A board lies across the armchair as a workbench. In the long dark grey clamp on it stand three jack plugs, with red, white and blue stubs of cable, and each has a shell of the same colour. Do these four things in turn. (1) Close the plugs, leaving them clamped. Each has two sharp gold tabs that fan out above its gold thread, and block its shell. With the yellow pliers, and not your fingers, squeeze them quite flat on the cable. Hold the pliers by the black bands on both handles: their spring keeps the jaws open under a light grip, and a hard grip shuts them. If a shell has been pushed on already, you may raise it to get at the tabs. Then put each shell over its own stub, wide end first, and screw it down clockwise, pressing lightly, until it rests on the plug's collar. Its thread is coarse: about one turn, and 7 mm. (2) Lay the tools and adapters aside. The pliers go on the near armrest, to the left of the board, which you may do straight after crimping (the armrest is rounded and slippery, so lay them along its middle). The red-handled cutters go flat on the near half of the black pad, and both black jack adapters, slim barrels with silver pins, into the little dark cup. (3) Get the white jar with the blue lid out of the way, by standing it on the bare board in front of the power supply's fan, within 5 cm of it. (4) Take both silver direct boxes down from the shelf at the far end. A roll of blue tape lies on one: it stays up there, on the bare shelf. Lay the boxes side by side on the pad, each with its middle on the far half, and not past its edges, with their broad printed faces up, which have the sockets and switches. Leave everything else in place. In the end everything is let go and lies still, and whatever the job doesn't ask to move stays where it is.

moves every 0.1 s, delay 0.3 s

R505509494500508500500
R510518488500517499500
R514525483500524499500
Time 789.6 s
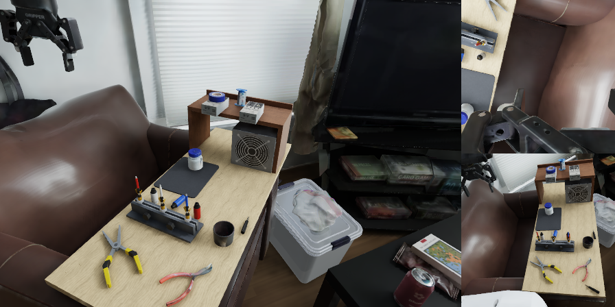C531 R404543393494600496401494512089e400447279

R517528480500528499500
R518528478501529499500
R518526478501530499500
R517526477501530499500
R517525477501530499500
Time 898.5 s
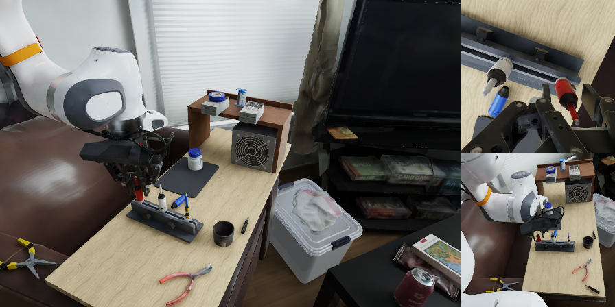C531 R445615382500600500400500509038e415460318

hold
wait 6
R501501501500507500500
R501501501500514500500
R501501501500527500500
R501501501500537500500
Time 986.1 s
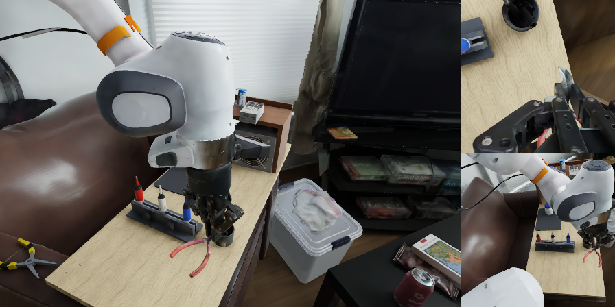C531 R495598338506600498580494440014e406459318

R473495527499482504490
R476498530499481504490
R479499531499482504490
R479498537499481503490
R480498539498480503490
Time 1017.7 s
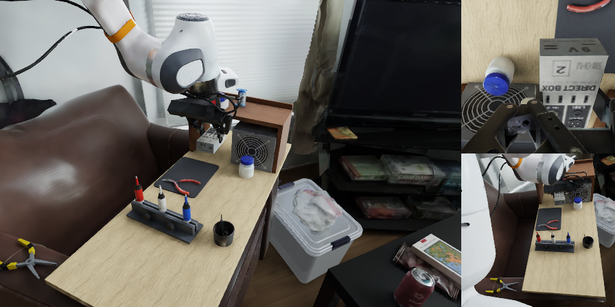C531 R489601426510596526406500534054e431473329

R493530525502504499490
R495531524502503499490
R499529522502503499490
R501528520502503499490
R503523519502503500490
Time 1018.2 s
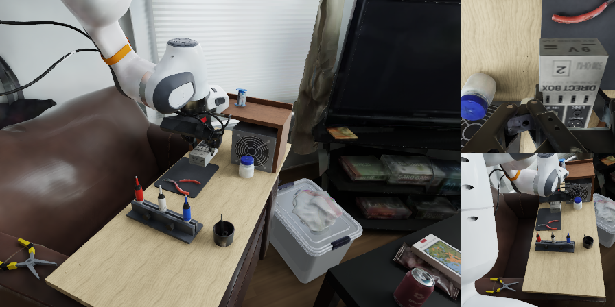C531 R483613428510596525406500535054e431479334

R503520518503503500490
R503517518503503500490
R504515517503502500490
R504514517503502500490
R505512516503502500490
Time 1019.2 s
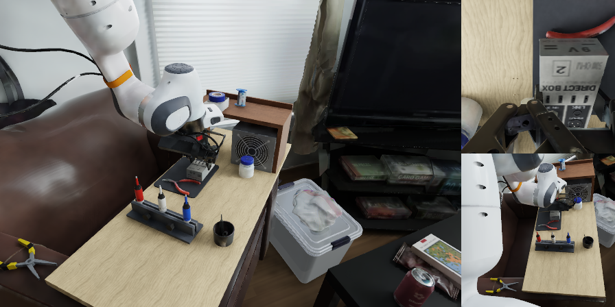C531 R481625428510596525407501536054e432487339

R505504516503502500490
R505504516502502500490
R505504516502502500490
R505504516502502500490
R504504514
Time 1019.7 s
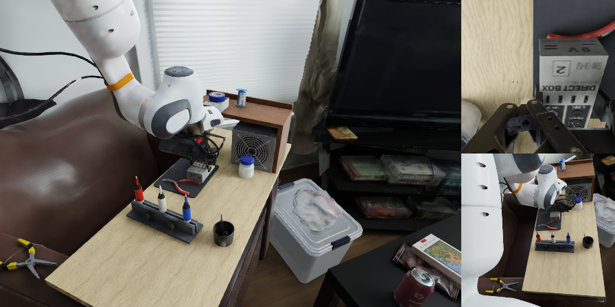C531 R481626428511596525407501536054e433488340

R503503510
R502501507
R501498503
R500497501
R499497499
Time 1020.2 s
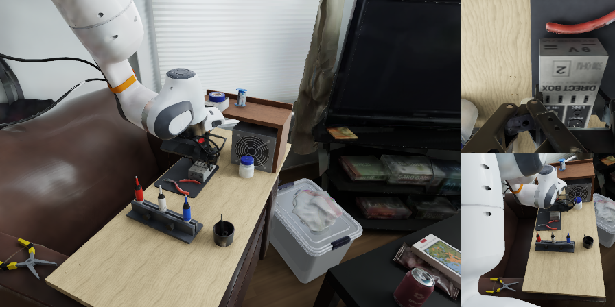C531 R483628432511596527407500537054e433491341

R499498498
R499498497
R499498497
R499498497
R499498497
R499498497
R499498497
R498498495
R497498494
R497498494
R497498495
R498498496500500500514
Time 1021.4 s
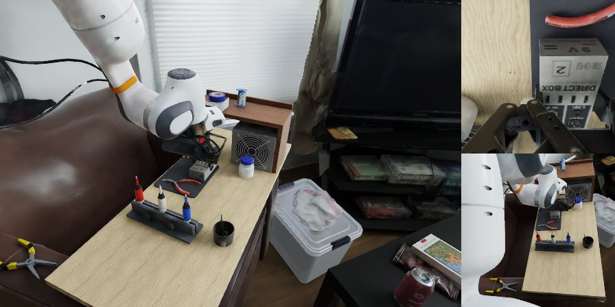C531 R483628433511596527407500538054e433491342

R498498497500500500513
R498498498500500500513
R498499498500500500508
R498502497
R498503497
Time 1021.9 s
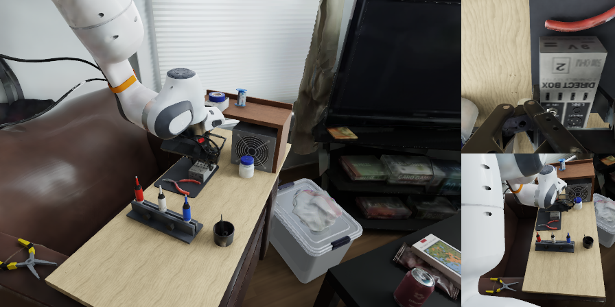C531 R483627432511596527407500538067e433490341

R499503498
R500502499
hold
R501501501
R501501502
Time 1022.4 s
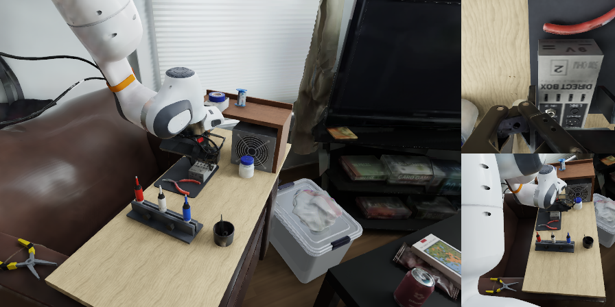C531 R482627431511596526407500537067e433489341

R501479502
R501458503
R502439506500500500516
R501429507499500501516
R501427508497500501514
R501429510497501500505
R501432512496501500500
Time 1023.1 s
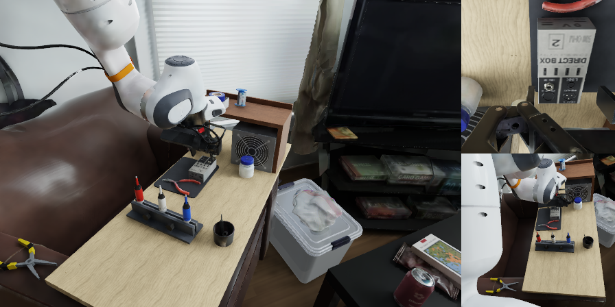C531 R483614435512595530407499538078e431484338

R501435516496501500500
R503436519496501500500
R504436520497501500500
R508439526497501500500
R511442532496501500500
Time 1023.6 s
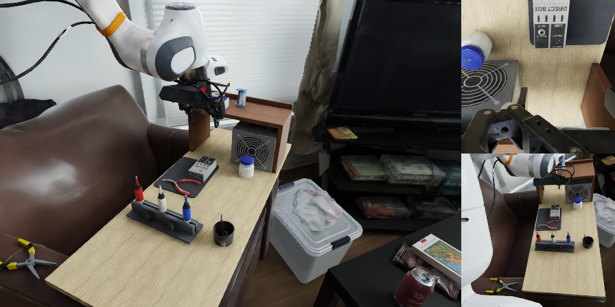C531 R484590440511595530408499539083e427474331

R512458532496501499500
R512474530496500499500
R512490527496500499500
R511500524496500499500
R510504522497500498500
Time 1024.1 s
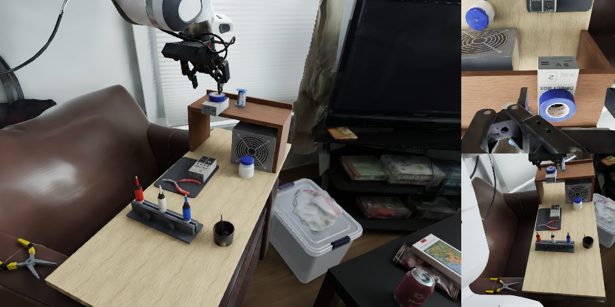C531 R486565450510595530408498540083e425471330

R509503519497500498500
R508501516497500499500
R507499515497500499500
R507498514497500499500
R507499513497500499500
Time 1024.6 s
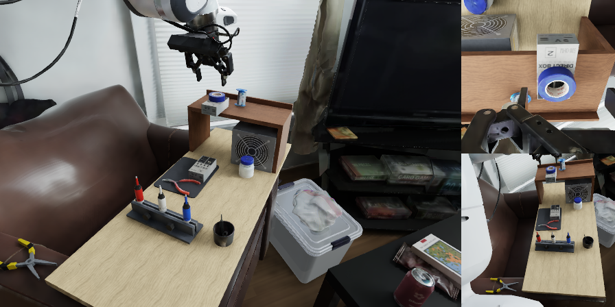C531 R489564455511595530408498539083e427475333

R506501510497500499500
R505503508497500499500
R504503506497500499500
R503503504497500499500
R503503504497500499500
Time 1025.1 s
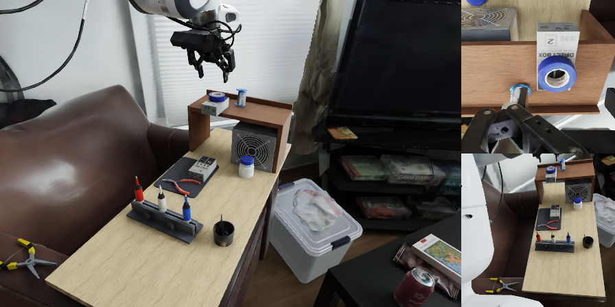C531 R490562458511595530408498539083e428478335

R503503503497500499500
R503502504
R502500505
R500499504
R499498503
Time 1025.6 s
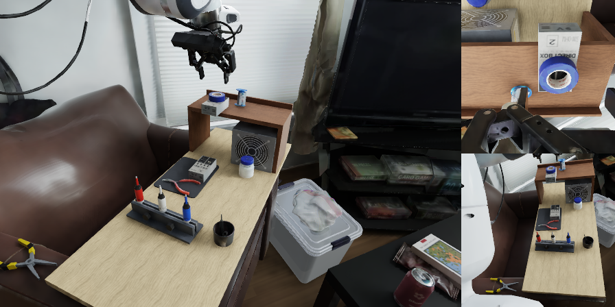C531 R490564458511595528408499540083e428479336

R499498501
hold
hold
hold
hold
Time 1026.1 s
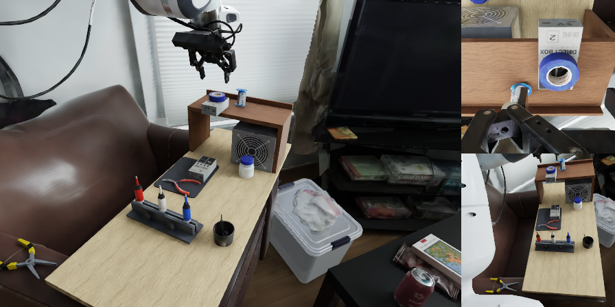C531 R491563460512595527408500539083e428481337

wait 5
R500512502
R502521505
R503527507
R503522508
R504519512
R505514514
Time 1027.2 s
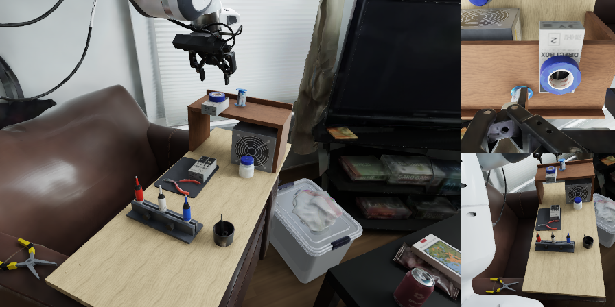C531 R491567459511596525408500540083e428482338

R505512515503500499500
R505511515503500500500
R505511515503500500500
R505510515504500500500
R505510514504500500500
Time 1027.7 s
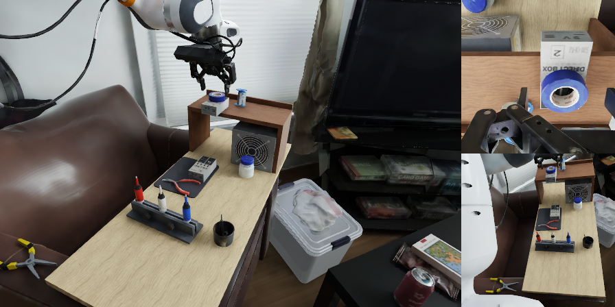C531 R491574459511596524408501539083e429485340

R505509514504500500500
R505507513504500500500
R504504513504500500500
R504502512504501500500
R504500511504501500500
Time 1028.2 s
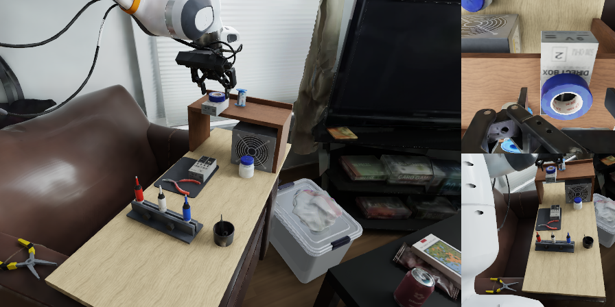C531 R491577461512597523408501539083e430488341

R504500511504501500500
R504500510504500500500
R503501509503500500500
R502501506
R500501504
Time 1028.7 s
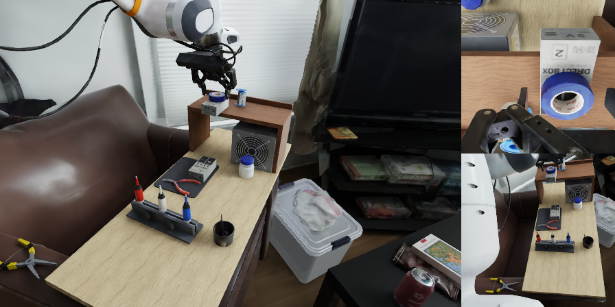C531 R492577462512596525408502539083e430489342

R499500502
hold
hold
hold
hold
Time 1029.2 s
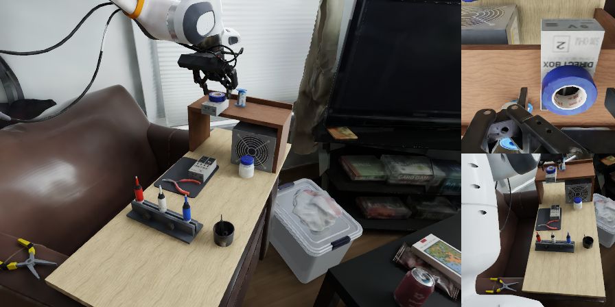C531 R493578464512596527408501540083e430490342

R499499499500499500460
R499499499500499500460
R500499499500499500460
R500499499500499500460
R500499499500499500460
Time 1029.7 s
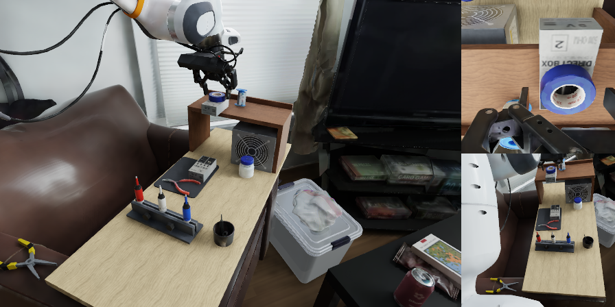C531 R493578464512596527408500540076e431490342

R500499499500500500460
R500499499500500500460
R500499499500500500460
hold
hold
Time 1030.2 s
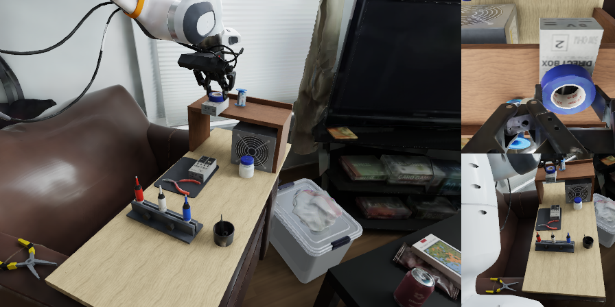C531 R493578464512596527408500540055e431490342

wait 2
R503478497
R507456494
R519459486
R529471478
R537488472497500501490
R528501477497500501490
R529504483497500502490
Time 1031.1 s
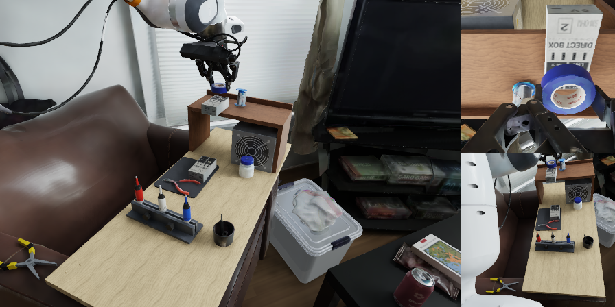C531 R497567463513595529408500539055e432488340

R531503489497500502490
R537500493497500501490
R531501498
R531513502
R529525505
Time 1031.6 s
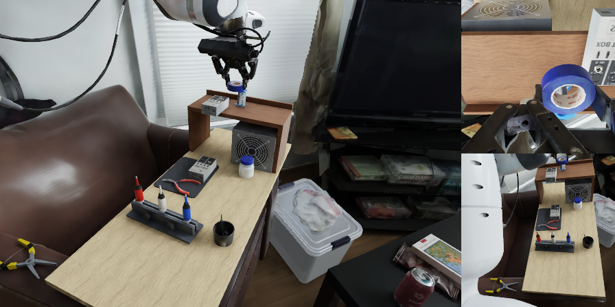C531 R511565455512595528408500540055e437488338

R522525507
R515531507
R507532507
R502531506
R500522506
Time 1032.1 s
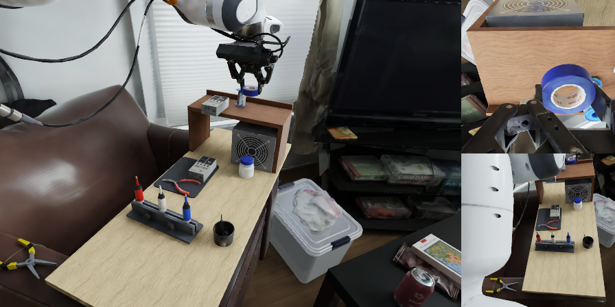C531 R521570454513595528408501540055e442495339

R501518506
R502516506
R502515506
R502515506
R502515505
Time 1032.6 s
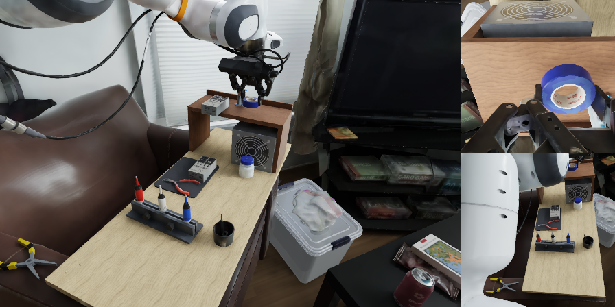C531 R521579455511596526408500540055e444500341

R502514505
R502514505
R502514505
R502511505
R502508505
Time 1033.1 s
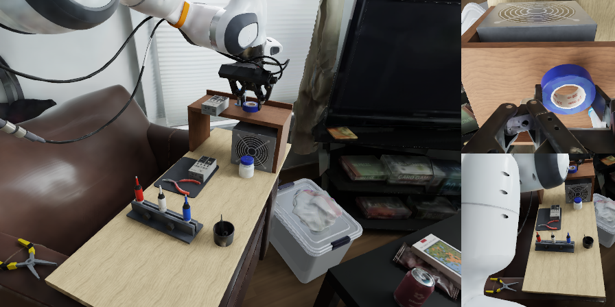C531 R521583455511596526408500540055e444502341

R502505505
R502504505
R502504505
R502504504
R501503503
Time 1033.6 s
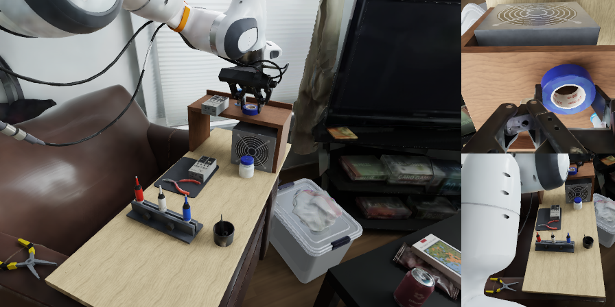C531 R521584455511596526408500540055e444503341

R501502502
hold
hold
hold
hold
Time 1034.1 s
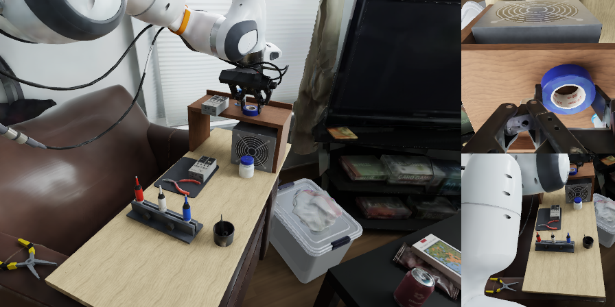C531 R521586456512596527408500540055e444504342

hold
hold
R500500499500500500518
R500500499500500500518
R500500499500500500518
R500500498500500500513
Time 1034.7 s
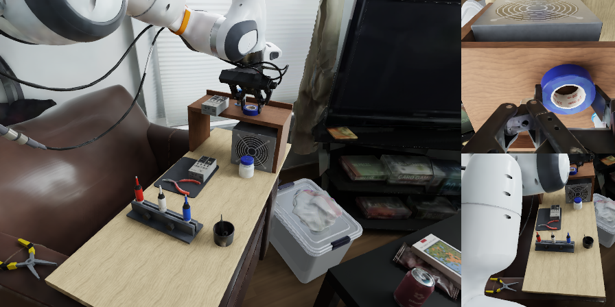C531 R521585456512596527408500540055e445505342

hold
hold
hold
hold
hold
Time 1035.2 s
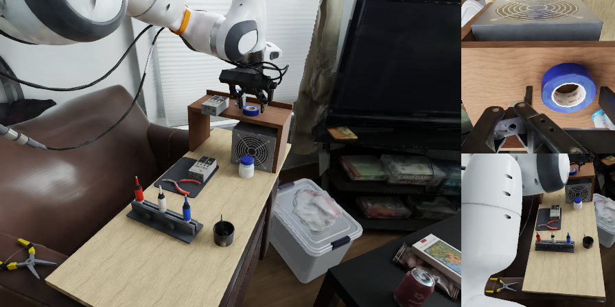C531 R522585456512595527408500540073e445505342

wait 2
R499498499
R493480499500500501512
R487461500500500501512
R473460499499500501510
R458466498
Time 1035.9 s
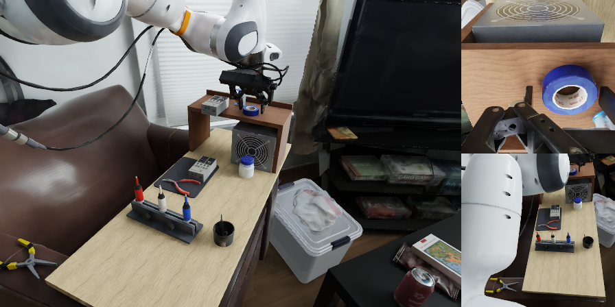C531 R522585456512595527408500540075e444503342

R452479495497500502500
R448488493497501501500
R452491492497502501500
R456492492498503500500
R469494492498503500500
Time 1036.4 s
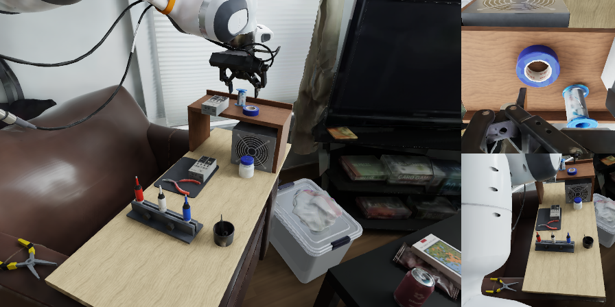C531 R510573459511595529407499537085e439493340

R475494492498503499500
R480495493498503499500
R481495494499503499500
R483495496499502498500
R485496497499502498500
